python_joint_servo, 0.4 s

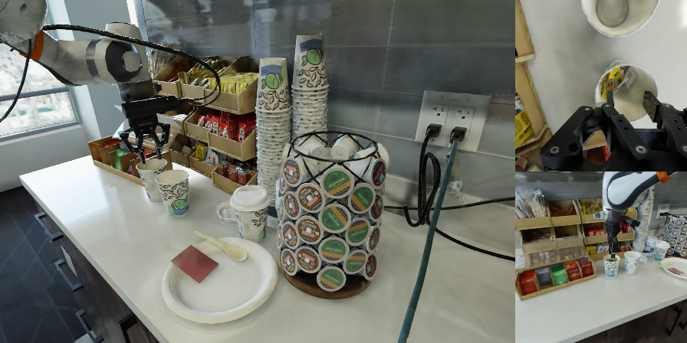R joints 4 32 2 -85 -2 119 -46, 705 72 136, 1 0 -100, -79 61 -1, 44. Camera 38 -473 453, 86 29 -42, 30 -95 -4
arm.servo_j([0.078, 0.567, 0.033, -1.490, -0.040, 2.086, -0.805])
arm.gripper.move(0.044)

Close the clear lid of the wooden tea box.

arm.servo_j([0.136, 0.392, 0.028, -1.697, -0.177, 2.394, -0.802])
